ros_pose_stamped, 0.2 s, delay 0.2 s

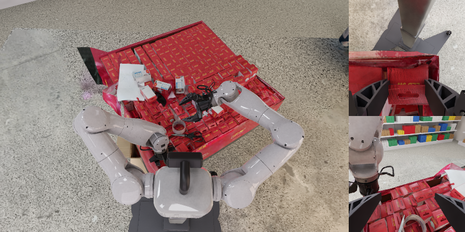R 383 -2 255, -16 86 -48, 98 18 0, 89. L 193 92 17, -15 -10 -98, -54 84 0, 54. Camera -170 42 1169, 50 0 -87, 3 -100 2
right_pose: {position: {x: 0.3831, y: -0.0019, z: 0.2546}, orientation: {x: -0.550, y: -0.662, z: -0.326, w: 0.390}}
right_gripper: {position: 0.0886}
left_pose: {position: {x: 0.1926, y: 0.0920, z: 0.0171}, orientation: {x: 0.278, y: -0.956, z: 0.028, w: 0.086}}
left_gripper: {position: 0.0539}

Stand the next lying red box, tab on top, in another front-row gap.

right_pose: {position: {x: 0.3830, y: -0.0018, z: 0.2547}, orientation: {x: -0.550, y: -0.662, z: -0.326, w: 0.390}}
right_gripper: {position: 0.0889}
left_pose: {position: {x: 0.1928, y: 0.0909, z: 0.0155}, orientation: {x: 0.278, y: -0.956, z: 0.027, w: 0.086}}
left_gripper: {position: 0.0673}
